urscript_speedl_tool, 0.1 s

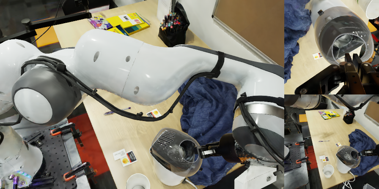R 176 608 270, -44 84 32, -87 -32 -37, 9. Camera 904, 0 78 63, 100 0 0

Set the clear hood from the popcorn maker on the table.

speedl(in_tool([0.002, 0.000, 0.089, 0.00, 0.00, 0.00]), a=5)
rq_move(230)
